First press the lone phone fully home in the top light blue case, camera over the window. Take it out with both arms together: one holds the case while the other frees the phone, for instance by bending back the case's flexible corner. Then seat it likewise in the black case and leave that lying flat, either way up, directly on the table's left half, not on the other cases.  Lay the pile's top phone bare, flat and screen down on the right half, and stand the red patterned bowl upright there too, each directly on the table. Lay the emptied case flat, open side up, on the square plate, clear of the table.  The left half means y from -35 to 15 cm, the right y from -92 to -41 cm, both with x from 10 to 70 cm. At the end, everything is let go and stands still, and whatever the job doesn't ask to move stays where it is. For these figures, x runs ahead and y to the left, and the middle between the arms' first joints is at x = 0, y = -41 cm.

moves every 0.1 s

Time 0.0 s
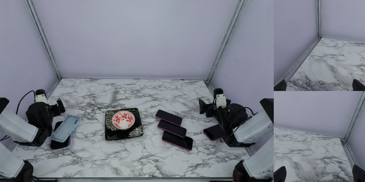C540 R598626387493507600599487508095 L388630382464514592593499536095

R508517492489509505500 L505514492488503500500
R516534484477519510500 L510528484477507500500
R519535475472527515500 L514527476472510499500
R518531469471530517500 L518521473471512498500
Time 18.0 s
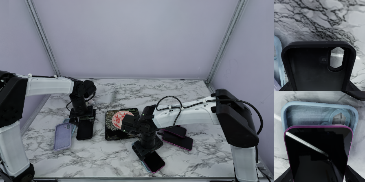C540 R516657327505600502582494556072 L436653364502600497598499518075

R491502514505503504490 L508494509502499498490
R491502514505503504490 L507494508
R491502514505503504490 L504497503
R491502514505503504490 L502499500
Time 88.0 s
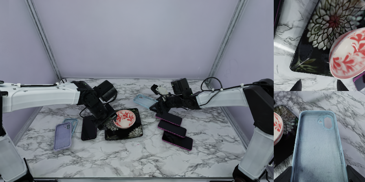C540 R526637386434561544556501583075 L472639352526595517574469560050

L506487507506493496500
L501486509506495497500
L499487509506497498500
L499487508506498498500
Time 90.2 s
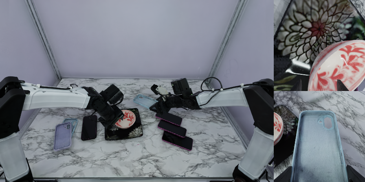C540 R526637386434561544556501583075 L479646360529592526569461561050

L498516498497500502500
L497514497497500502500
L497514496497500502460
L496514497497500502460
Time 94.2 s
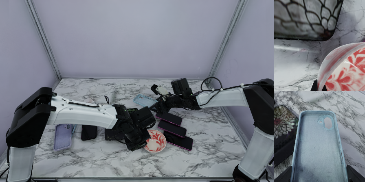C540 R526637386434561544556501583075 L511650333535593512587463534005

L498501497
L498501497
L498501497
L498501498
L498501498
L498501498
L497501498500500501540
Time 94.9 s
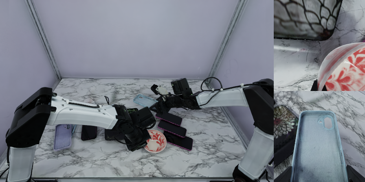C540 R526637386434561544556501583075 L511651332535593513587463533008

L497501498500500501540
L499499500500500501534
L505493505
L508490507501499496500
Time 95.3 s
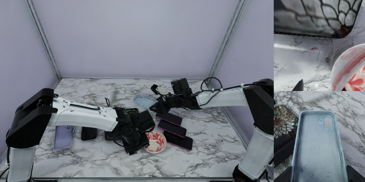C540 R526637386434561544556501583075 L508653330530595510589468533045

L509489507502499495500
L510489507502499495500
L510490505502500496500
L503480502501500498500
L495473499500500501500
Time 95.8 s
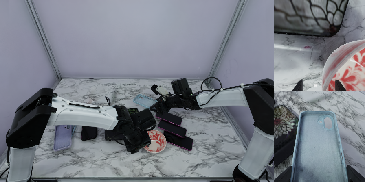C540 R526637386434561544556501583075 L510651331533594511588465533045

R486502488500487500490 L490463497
R472505476499474500490 L486453495499500502500
R451511465499458500490 L474448495500499499516
R437518456498448500490 L461448494501498498516
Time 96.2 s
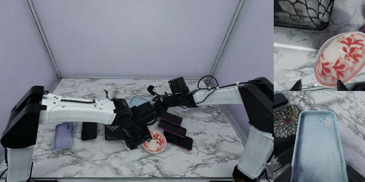C540 R518637383426560531539500592075 L509640330533594512588465533055

R432524453498446500490 L442457494501496498535
R437528453497449499490 L428471494500494500525
R453523465497462500490 L432487494499495503526
R467517476497473500490 L446495494498496503511
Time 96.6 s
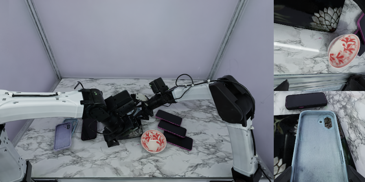C540 R498644376420560497496499600075 L492628330536592515584461537091

R485510482497484500490 L467500495498498503507
R495505485497491500490 L479506495498499504500
R500503486496494499490 L485508496498500504500
R500503487496495499490 L487507496499500504500
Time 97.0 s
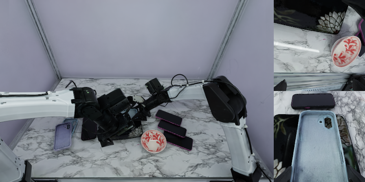C540 R495646375421560492489498599075 L489627330536592516584461538094

R500503487496496499490 L488507496499500503500
R499502488496496500490 L488507496499500503500
R499502490496497500490 L489506496499500503500
R500502492497498500490 L493501498
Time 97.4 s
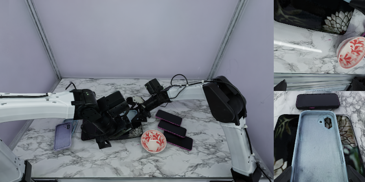C540 R495646373421560489486500599075 L486629328533593514585464538094

R500502496 L497498500
hold
hold
hold
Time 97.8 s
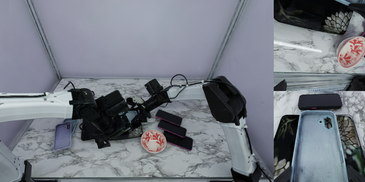C540 R495646372421560487485502599075 L486628328533593514585464538094

hold
R499506501
R497510501501500501490
R496514500
R495516499
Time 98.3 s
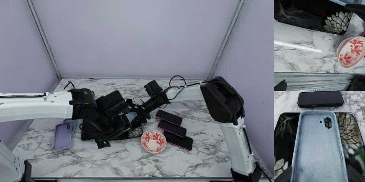C540 R495649372421560486484502599075 L486629328533593514585464538094

R497518497
R499520495500500500490
R501517497
R501511499
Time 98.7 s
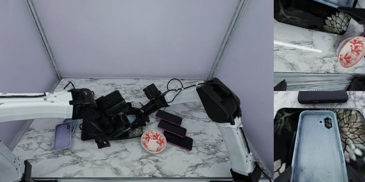C540 R494653370422560485483502599075 L486629328533593514585464538094

R501505500
R502503500
R502503500501501500521
R502503500500501500521
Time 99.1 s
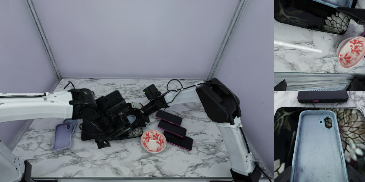C540 R494654370421560486483502599076 L486629328533593514585464538094

R502503500500501500519
hold
hold
hold
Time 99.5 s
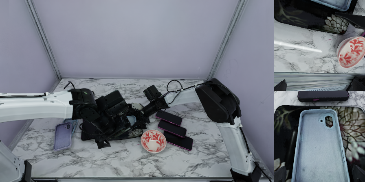C540 R494655370421560486484502599094 L486629328533593514585464538094

R500499502
R502490499499501498500
R504481497497501497500
R505468497497501496500
R505454498498501496500
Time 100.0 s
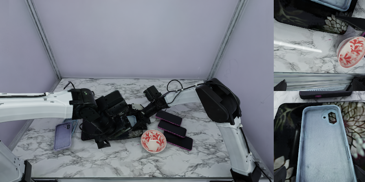C540 R495655368423562483484507598094 L486629328533593514585464538094

R517446505499505494500
R531445509499509491500
R556458512496516484494
R576471516493521479494
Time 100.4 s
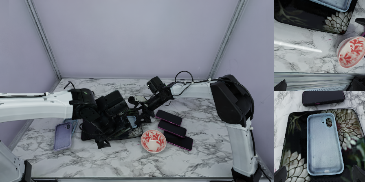C540 R503642370427567488492509599091 L486629328533593514585464538094

R588484518491524476495
R594495515489524474500
R593506509488523473500
R591513506487523473500
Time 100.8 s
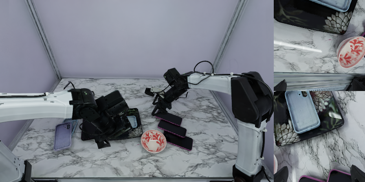C540 R527639378440580499518515597089 L486629328533593514585464538094

R583516505489520476500
R575516504490519479500
R557512502493514485500
R542507499495510489500
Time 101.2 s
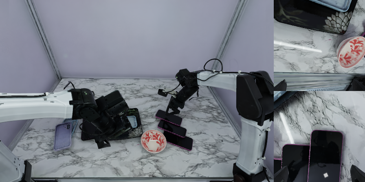C540 R546644382453588502537518591089 L486629328533593514585464538094

R525502496496505493500
R515498494497502495500
R510497494498501496500
R509496494498501496500
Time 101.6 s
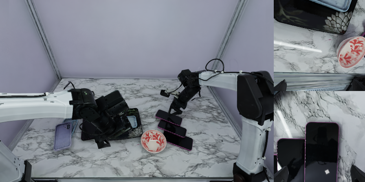C540 R550645382456590502541519589089 L486629328533593514585464538094

R508496495498501497500
R508496495498501497500
R507495496
R505495498
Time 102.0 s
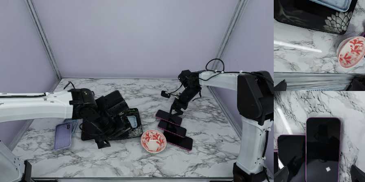C540 R552646381458591500542520588089 L486629328533593514585464538094

R503494500
R500495502
R499496502
R499498503
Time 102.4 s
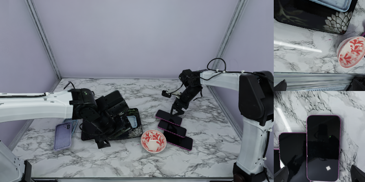C540 R553645380459591500543519588089 L486629328533593514585464538094

R499499503
R499499503
R498499503
R498498503
R499499502
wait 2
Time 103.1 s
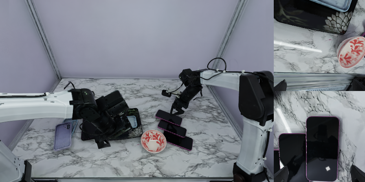C540 R552644381459591500543519588089 L486629328533593514585464538094

hold
R497510504504502500500
R494518508508504499500
R494526505507503499500
R496529500505503498500
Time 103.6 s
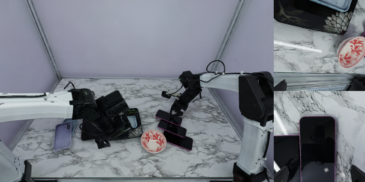C540 R553648382460591505545515588089 L486629328533593514585464538094

R495527499503501499500
R495526497
R497526496500500499500
R499529493
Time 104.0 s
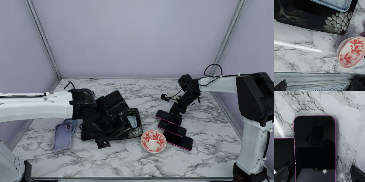C540 R552652383460591509546512588089 L486629328533593514585464538094

R499525492497500498500
R499523492497500498500
R498519493496500498500
R498518493496500498500
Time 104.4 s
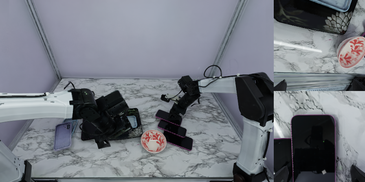C540 R552654383460591510546511588089 L486629328533593514585464538094

R498519491496500498500
R498518492496500498500
R499517492496500498500
R500511494497500499500
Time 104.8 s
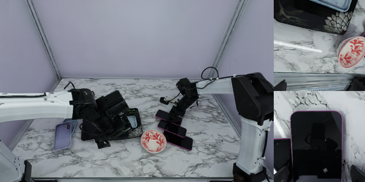C540 R552658381461592507546513588089 L486629328533593514585464538094

R501505498
hold
hold
hold
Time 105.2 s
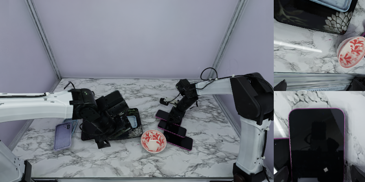C540 R552659381461592506546514588089 L486629328533593514585464538094

hold
R501499500500500500467
R501499499500500500467
R501499500500500500478
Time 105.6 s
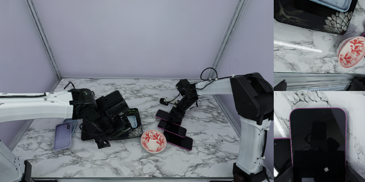C540 R552659381461592506546514588072 L486629328533593514585464538094

R501499500500500500485
R501499500500500500485
R500499499500500500485
R501490496498500500490
R502482493497500499490
R500471492496501501490
R497459493496502502490
R486445494493507511490
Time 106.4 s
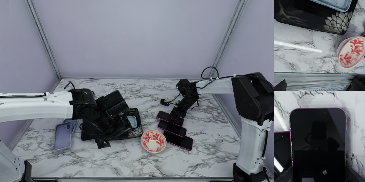C540 R553656377463593501548518586072 L486629328533593514585464538094

R474433497492513519490
R460422496488519530490
R451416493484523537490
R447416493482524541490 L508491510506496491500
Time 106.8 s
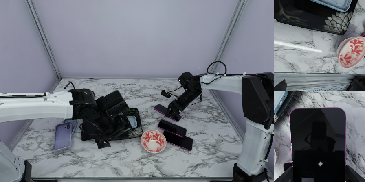C540 R547644376449586500556534576072 L486629328533593514585464538094

R445417493482524543490 L516481521513493482500
R444421493484523543490 L518472529518490474500
R445427490484522544490 L519459535523487468500
R449433490484520542490 L519450537526486465500
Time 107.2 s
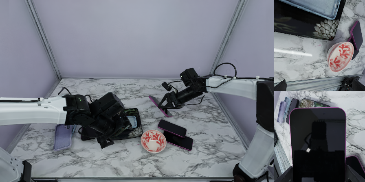C540 R533628372422563504557567547072 L488628333547584527575446538094

R452434493486519542490 L519448537527485464500
R456434495489519541490 L517451537526485464500
R459433496492518541490 L516451536526485464500
R461432495493519542490 L515448535526486463500
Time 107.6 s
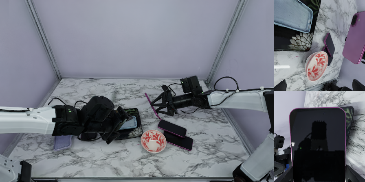C540 R522623366410541513542588520072 L491623341561562549554422531094

R463432498494520542490 L513444535527485461500
R465439497494521542490 L511441534527485460500
R467444495493522542490 L508441533527485459500
R470458493496517533490 L507448531526486462500
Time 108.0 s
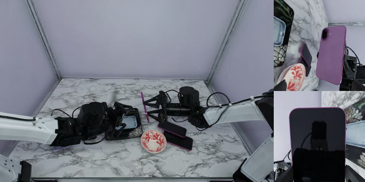C540 R512619361405521524522597502072 L493617348568536564530407520094

R475474493497512524490 L505459529524486465500
R486474501501508517490 L503475523519489475500
R494471506505507514490 L502485518514491482500
R498467509507505512490 L499481512510494487500
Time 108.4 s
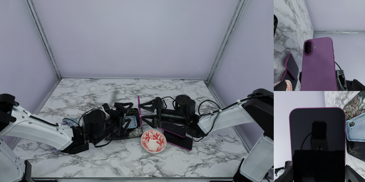C540 R506620358406513530510599491072 L496618355566512574510401507094

R498468507509504511490 L498479508508496490500
R498472505508502509490 L497478504506497492500
R498473505508502508490 L497481503505498494500
R498476504508501507490 L497486502504498496500
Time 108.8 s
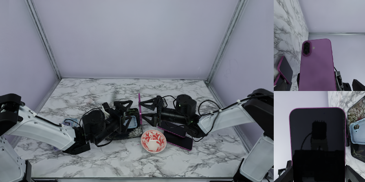C540 R507618359406509533507599492072 L496615356565506576504400504094

R498478503507501506490 L497488502504498497500
R497481502506500505490 L497490502503498497500
R498485501505500504490 L498492501502499498500
R497489501503500503490 L499496501
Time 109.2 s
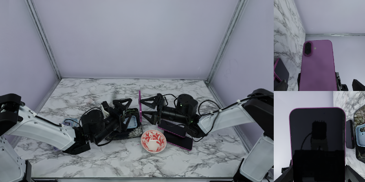C540 R506615359406505534504600496072 L495613356564502577502400502094

R498492501 L499498500
R498495501
R498497501
hold
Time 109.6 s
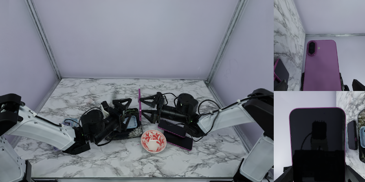C540 R506613360406502534501600498072 L495613357564502577502400501094

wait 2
R500502500
R500502500
R500502500
R500502500
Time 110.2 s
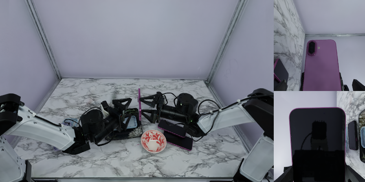C540 R506612360406502534501600498072 L495612357564502577501400501094

R500502500
R500502500
R500502500
R500502500
R500502500 L506501506500500500500
R500502500 L511500512500500498500
L517499519
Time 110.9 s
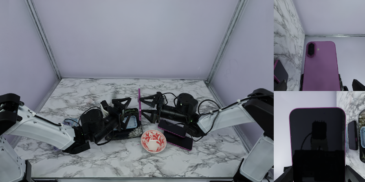C540 R506612360406502534501600498072 L495612358563502578501400501094

L525498524501500496500
L526496521501501495500
L524496517501502495500
L520495514501502496500
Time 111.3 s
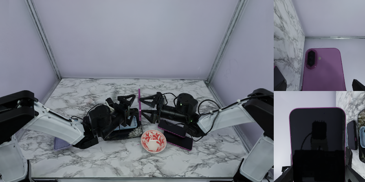C540 R506613360406502534502600498072 L499613364562502579501400501094

L520492514501502495500
L519493513501502496500
L519496513500503497500
L515499509500503497500
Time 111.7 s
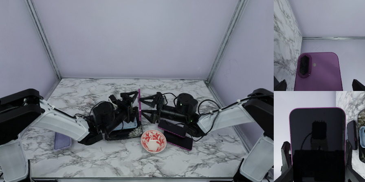C540 R506613360406503534502600498072 L503611368562499578499400500094

L513500506499502498500
L511502503
L510501502
L510501502
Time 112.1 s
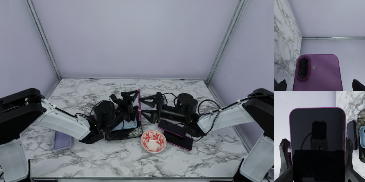C540 R506613360406503534502600498072 L503611369562499578499400500094

L510501502
L509502501
L506502500
L503502499
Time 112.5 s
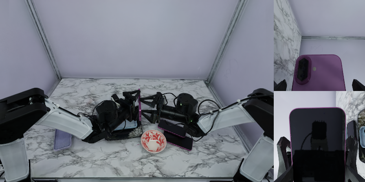C540 R506613360406503534502600498072 L505612369563499578497400501094

hold
hold
hold
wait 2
L500500500501500500461
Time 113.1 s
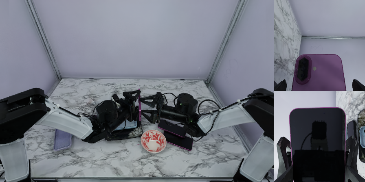C540 R506613360406503534502600498072 L505612369563499578497400501094

L500500500501500500461
L500499500501500500474
L500498500501500500485
L500498500501500500485
L500498500501500500485
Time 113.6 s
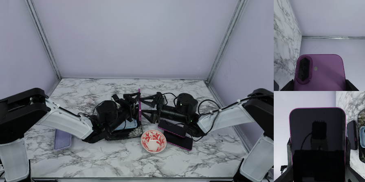C540 R506613360406503534502600498072 L505612369563499578497400501072

R500500500500500500524
R500500499500500500524
R500500499500500500521
R501502499 L499495499
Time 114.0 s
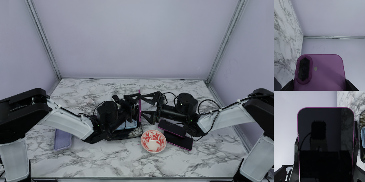C540 R506612360406501534501600498094 L505613369563501578499400501072

R501503499 L499493499
R501503499 L499493499
R501504499 L499493500
R512503495 L499493500
R522504492 L499493500
R541505493499507498500 L499493499
R554507497498515498500 L499493499
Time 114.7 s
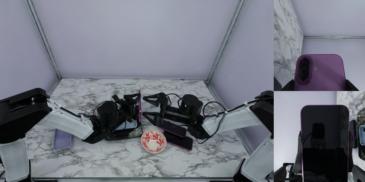C540 R509612358406501534501600498094 L505613369563501578499400501072

R568509502498531497500 L508497501505507509490
R576513506497544496500 L515501504510514520490
R574516504496547496500 L522501510515519529490
R568518502496546496500 L524500518518521534490
